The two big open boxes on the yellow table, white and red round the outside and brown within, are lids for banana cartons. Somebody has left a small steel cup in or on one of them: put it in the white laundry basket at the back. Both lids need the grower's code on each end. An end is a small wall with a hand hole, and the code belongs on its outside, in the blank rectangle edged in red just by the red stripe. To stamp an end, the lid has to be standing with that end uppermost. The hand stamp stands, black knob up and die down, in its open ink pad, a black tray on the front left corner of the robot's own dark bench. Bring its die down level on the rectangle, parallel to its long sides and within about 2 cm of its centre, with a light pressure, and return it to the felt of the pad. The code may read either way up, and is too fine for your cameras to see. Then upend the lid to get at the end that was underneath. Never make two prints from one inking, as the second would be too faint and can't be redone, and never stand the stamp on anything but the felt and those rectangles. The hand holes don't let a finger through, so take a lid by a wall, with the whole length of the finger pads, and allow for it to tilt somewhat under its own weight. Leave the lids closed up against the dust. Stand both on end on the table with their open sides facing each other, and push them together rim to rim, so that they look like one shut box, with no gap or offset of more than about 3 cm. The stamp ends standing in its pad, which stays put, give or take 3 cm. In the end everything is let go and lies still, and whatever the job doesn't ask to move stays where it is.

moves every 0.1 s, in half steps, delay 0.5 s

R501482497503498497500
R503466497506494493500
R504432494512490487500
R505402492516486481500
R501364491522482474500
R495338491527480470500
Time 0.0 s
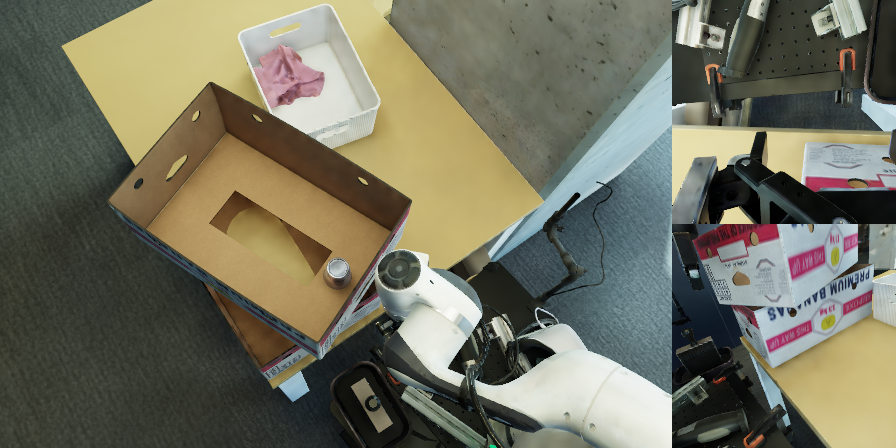C570 R543804305518598497419513443089e620702235

R480324497527480466500
R467322502527480464500
R450336515520482462500
R433354526513482463500
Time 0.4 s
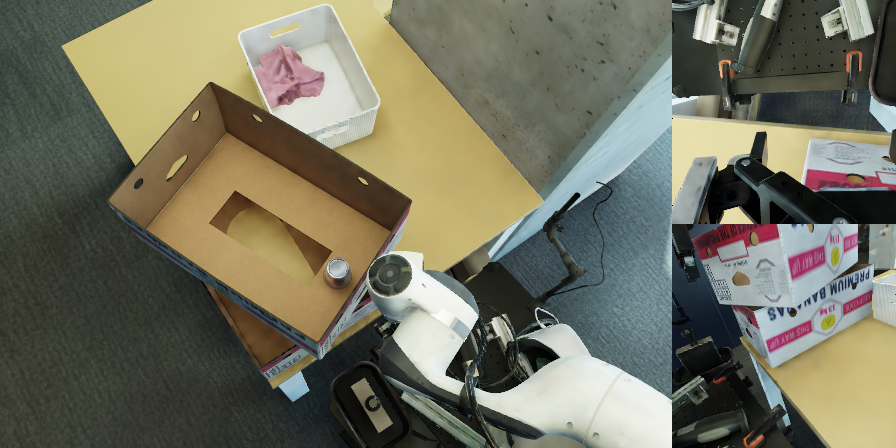C570 R542796304524597502423520439089e620702234

R418380543503482464500
R407398553497482465500
R401422564488482468500
R395438571483482472500
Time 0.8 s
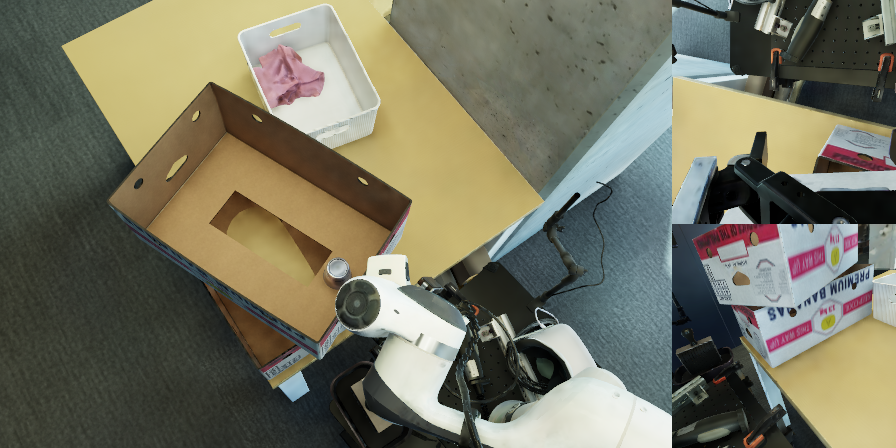C570 R540771303537591519436540434089e618702234

R392462576475482475500
R392480581470482477500
R391510583464480480500
R390532586459478484500
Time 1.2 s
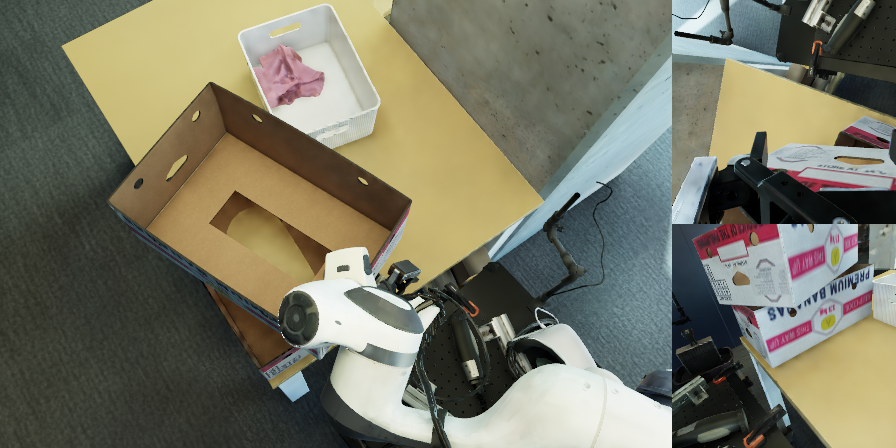C570 R531753307548583529450553432089e606700244

R395568584454478486500
R403592583447476486500
R419618572446476487500
R433634565444478488500
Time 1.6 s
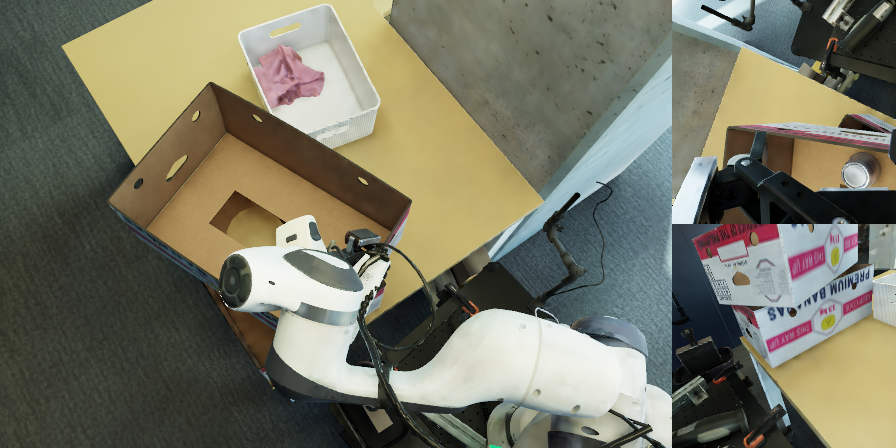C570 R517748318555579527464551422089e588703262

R451632545449480490500
R464624529454482492500
R476602509463484493500
R483584496470488495500
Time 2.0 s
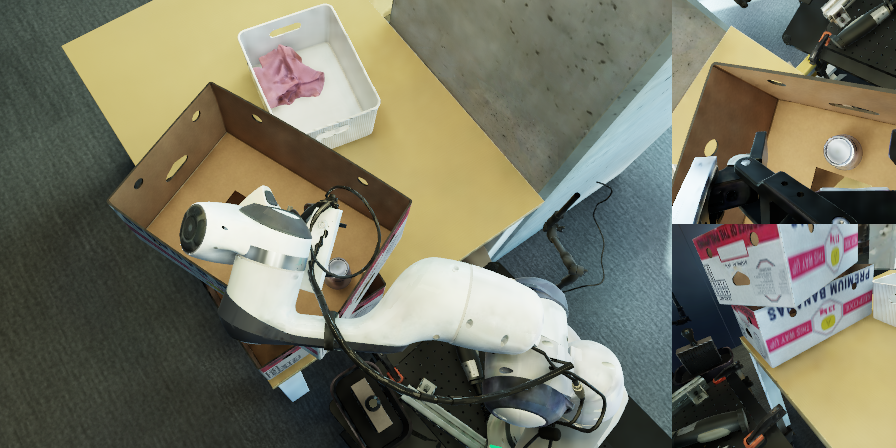C570 R503758330558580516478535409089e570715278

R489560489478490498500
R493544488483492500500
R495522491490494502500
R495508493495496504500
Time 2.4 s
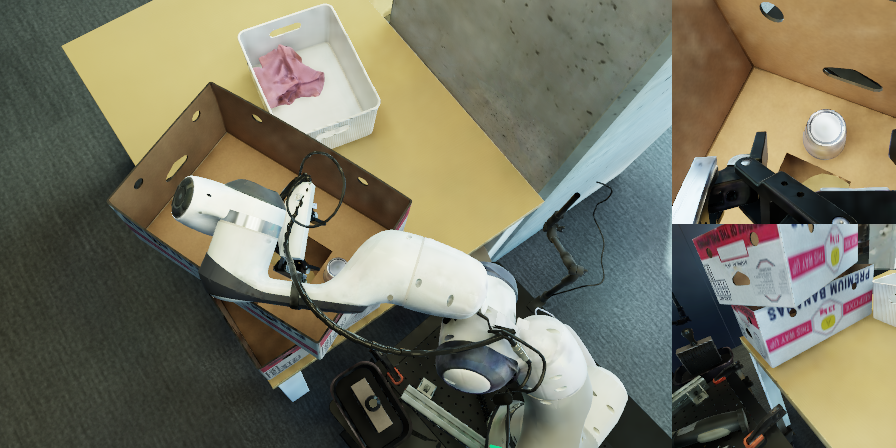C570 R496781338562579503489512401089e558730289

R496502495
R497500497
hold
hold
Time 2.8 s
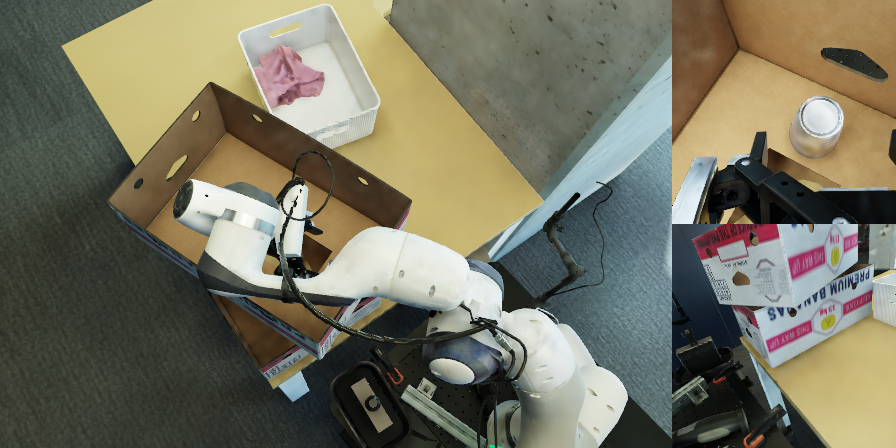C570 R495791337564576497493502400089e555735292

hold
R504498499
R506496500
R506496500
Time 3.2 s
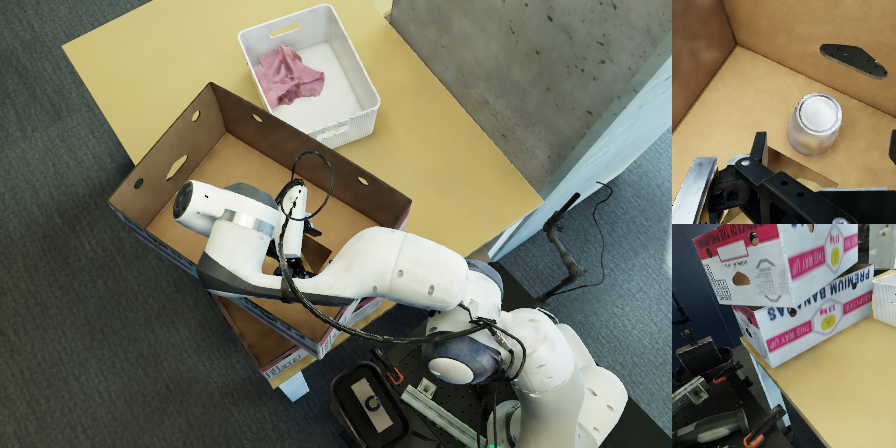C570 R495792337564577497494501400089e555736293

R504496500
hold
hold
hold
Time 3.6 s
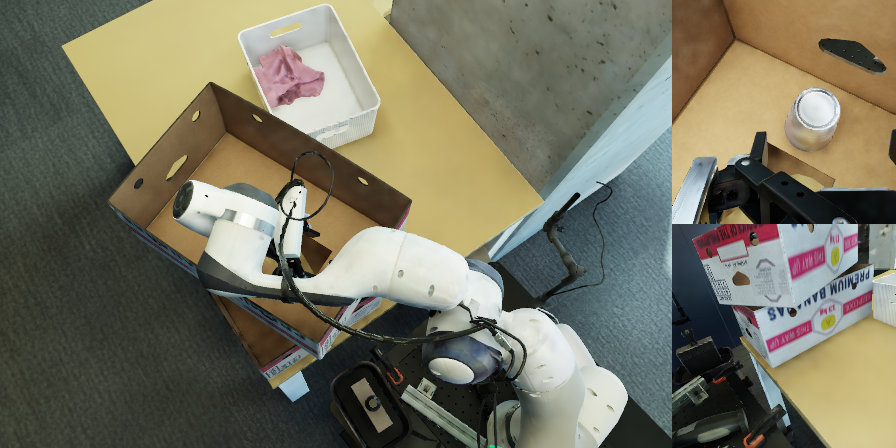C570 R494792336563578496494500400089e555735293

hold
hold
hold
R506510500
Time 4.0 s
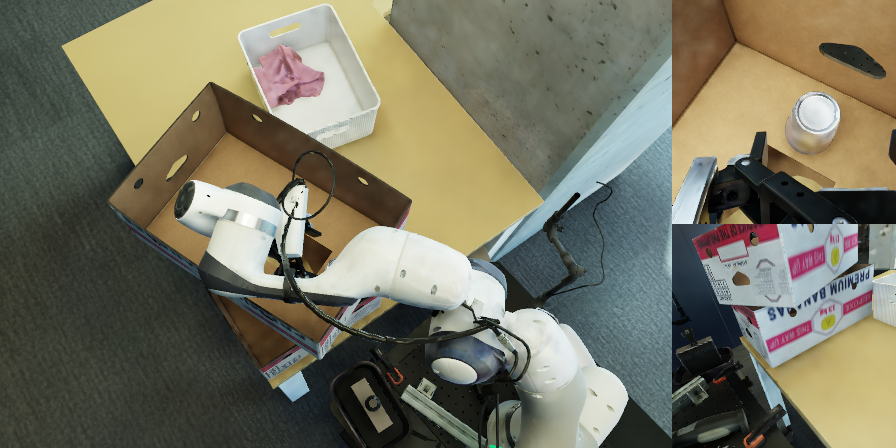C570 R495792336563578497495500400089e556734292

R514520499
R531538497
R545550493
R555556492
R560556488
R553546486
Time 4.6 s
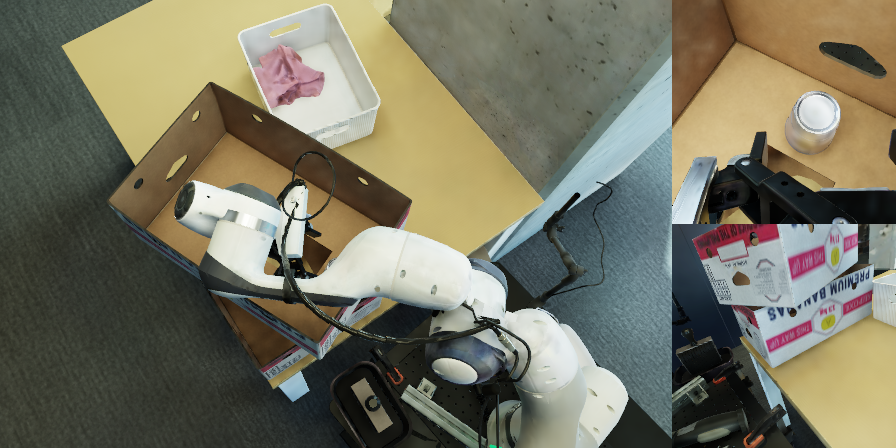C570 R495792336563578497495500400089e557734293

R543534483
R530522484
R520512486
R510504487
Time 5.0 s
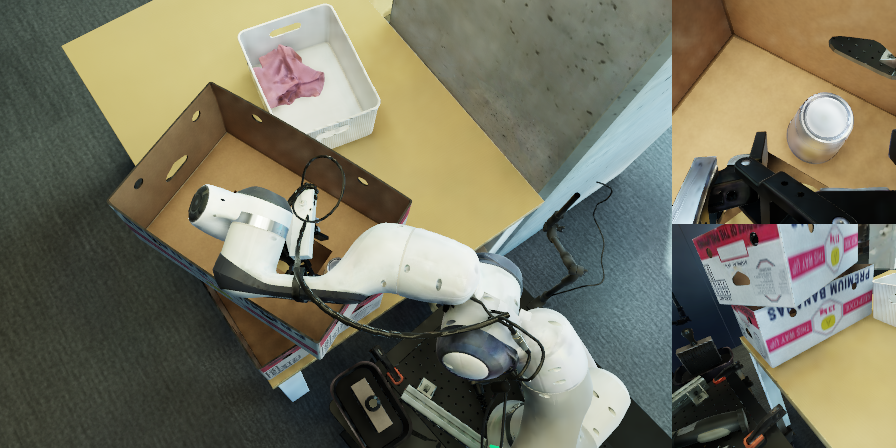C570 R500801337563578496496498400089e561730294

R502498489
R496496491
R492494490
R491494493
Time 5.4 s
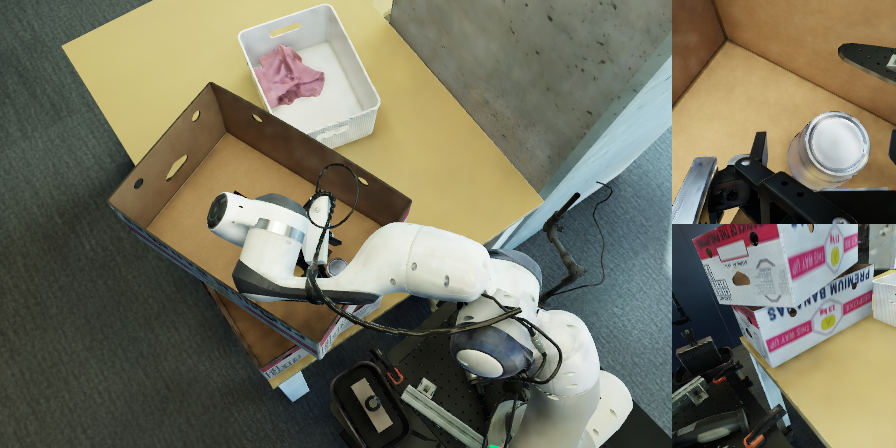C570 R506807337564577496496498400089e566725294

R492496495
R494496496501502502460
R497500499500502500460
R500500500500502500460
